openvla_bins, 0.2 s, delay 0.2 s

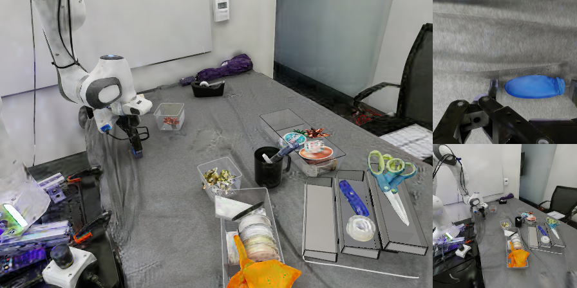R -287 25 1080, 6 83 56, -42 -49 77, 75. Camera 618, -7 -82 -57

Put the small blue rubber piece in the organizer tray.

128 128 129 128 128 128 232
